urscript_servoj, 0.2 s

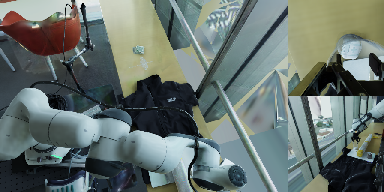R joints -28 71 2 -55 -2 128 -106, 686 -349 91, 0 0 -100, -99 17 0, 48. Camera 361 -319 1133, 11 44 -89, 97 -25 0
servoj([-0.4834, 1.2416, 0.0300, -0.9667, -0.0289, 2.2295, -1.8578])
rq_move(111)

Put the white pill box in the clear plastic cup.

servoj([-0.4878, 1.2408, 0.0382, -0.9663, -0.0283, 2.2311, -1.8656])
rq_move(112)
